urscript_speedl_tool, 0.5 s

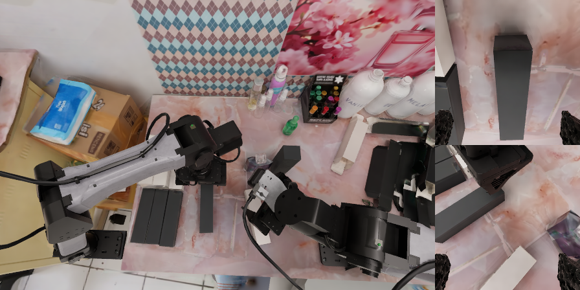R 86 533 73, -53 75 40, 60 1 80, 83. L -49 608 124, 0 99 -16, 100 -1 -2, 84. Camera 725, -1 93 36, 100 1 0

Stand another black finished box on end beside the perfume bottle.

speedl(in_tool([-0.097, -0.066, -0.060, -0.50, -0.27, 0.61]), a=5) # right
rq_move(30) # right
speedl(in_tool([0.002, 0.001, 0.022, 0.00, -0.01, 0.00]), a=5) # left
rq_move(29) # left
